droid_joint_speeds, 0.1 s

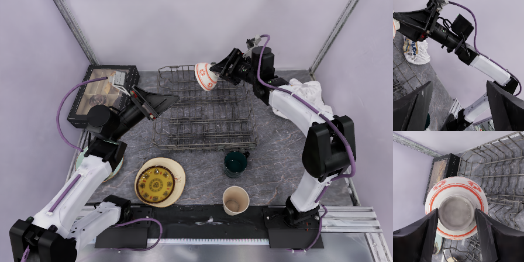R joints 19 105 84 3 -20 48, 486 -45 265, 73 62 -27, 21 -58 -79, 51. L joints -16 56 40 30 34 -64, 273 101 370, 62 -76 20, -53 -21 82, 72. Camera -109 15 853, 49 3 -87, 1 -100 -3

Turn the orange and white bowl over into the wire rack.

[-0.03, 0.39, 0.78, -0.52, 0.10, -0.57, 0.88, 0.34, 0.14, 0.02, -0.01, 0.00, -0.43, 0.00]
